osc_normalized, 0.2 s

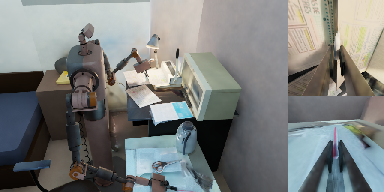R 493 -574 -164, 93 -21 -30, -22 -98 0, 9. L 477 498 62, 41 2 -91, 91 2 41, 9. Camera 198 -1307 1071, 11 82 -56, 99 -14 0

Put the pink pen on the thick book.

[-0.003, 0.003, 0.057, 0.000, 0.000, 0.000, 1.00, 0.000, 0.000, 0.000, 0.000, 0.000, 0.000, 1.00]
